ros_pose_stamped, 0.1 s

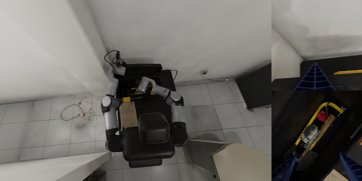R 488 -42 243, 29 -9 -95, -72 -67 -16, 94. L 724 165 405, 74 -4 -67, -5 -100 0, 0. Camera 49 56 1369, 35 -1 -94, -9 -100 -2
right_pose: {position: {x: 0.4880, y: -0.0420, z: 0.2427}, orientation: {x: -0.901, y: 0.405, z: -0.154, w: 0.017}}
right_gripper: {position: 0.0940}
left_pose: {position: {x: 0.7242, y: 0.1651, z: 0.4048}, orientation: {x: 0.914, y: -0.023, z: 0.404, w: 0.010}}
left_gripper: {position: 0.0000}

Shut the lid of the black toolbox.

right_pose: {position: {x: 0.4555, y: -0.0483, z: 0.2504}, orientation: {x: -0.902, y: 0.402, z: -0.155, w: 0.019}}
right_gripper: {position: 0.0954}
left_pose: {position: {x: 0.7253, y: 0.1652, z: 0.4003}, orientation: {x: 0.914, y: -0.024, z: 0.405, w: 0.009}}
